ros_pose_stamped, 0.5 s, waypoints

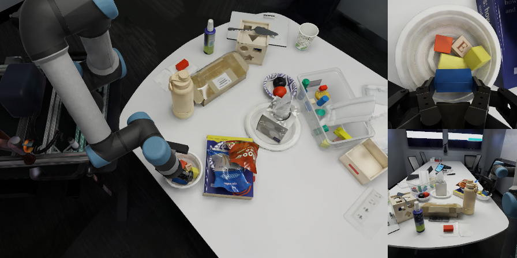R 387 -345 63, 20 2 -98, 92 -35 18, 55. Camera 421 -687 1116, 3 46 -89, 100 -6 0
pose: {position: {x: 0.3869, y: -0.3450, z: 0.0634}, orientation: {x: 0.818, y: 0.567, z: 0.086, w: 0.049}}
gripper: {position: 0.0554}

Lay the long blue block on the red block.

pose: {position: {x: 0.3868, y: -0.3370, z: 0.1054}, orientation: {x: 0.816, y: 0.570, z: 0.081, w: 0.045}}
gripper: {position: 0.0154}
